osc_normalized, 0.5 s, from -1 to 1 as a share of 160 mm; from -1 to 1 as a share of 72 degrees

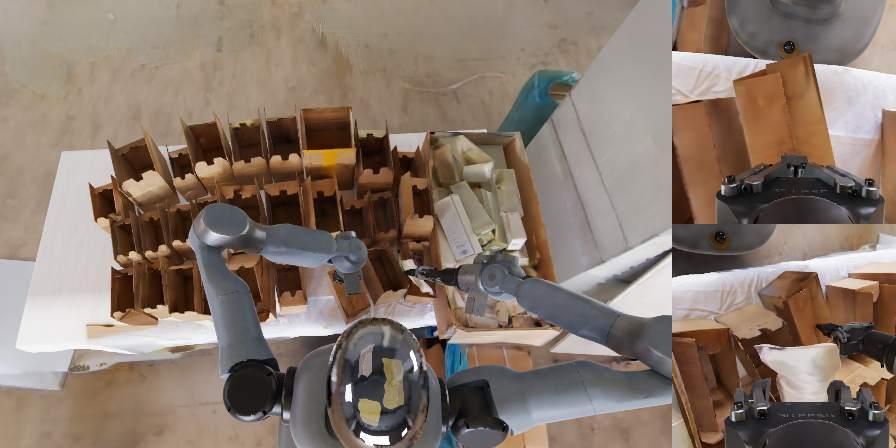R 345 -152 297, 24 57 -79, -4 82 57, 58. L 348 40 129, 0 -1 -100, -22 98 -1, 0. Camera 4 54 1440, 39 3 -92, 7 -100 0

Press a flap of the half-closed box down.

[0.000, 0.000, 0.000, 0.000, 0.000, 0.000, -0.01, 0.000, 0.075, 0.232, 0.000, 0.000, 0.000, 1.00]
